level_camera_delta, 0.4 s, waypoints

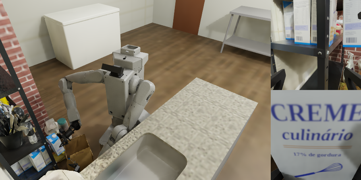R -659 1308 964, -60 20 -77, -79 -2 61, 70. L -552 1410 786, -94 -21 28, 28 1 96, 89. Base. Camera 1402, 0 61 80, 100 0 0

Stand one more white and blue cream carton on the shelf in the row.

R502485487486499507470 L500500500500500499501 B500500500
